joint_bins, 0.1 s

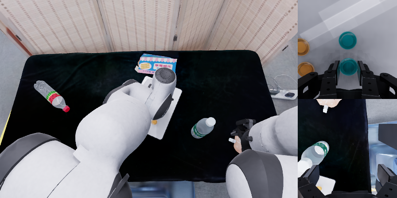R joints 0 -41 -1 -153 0 113 45, 335 -258 323, 1 0 -100, -100 2 -1, 85. L joints -33 35 6 -111 -4 147 -134, 560 -30 38, 3 1 -100, 91 -42 2, 27. Camera 250 -10 863, 39 4 -92, 8 -100 -1

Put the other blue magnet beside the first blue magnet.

128 128 128 128 128 128 128 255 128 129 128 129 128 129 128 0
